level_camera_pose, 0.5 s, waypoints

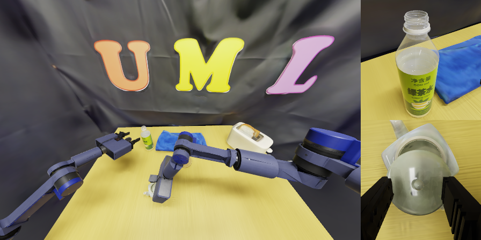R -104 541 174, -37 93 3, 9 0 100, 32. L -276 442 391, 47 34 81, 86 0 -50, 81. Base. Camera 651, 0 63 78, 100 0 0
R474635294463593503509500600032 L431611348547534581586500450081 B500500500

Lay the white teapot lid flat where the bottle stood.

R474636294463593503509500600030 L431611348547534581586501450082
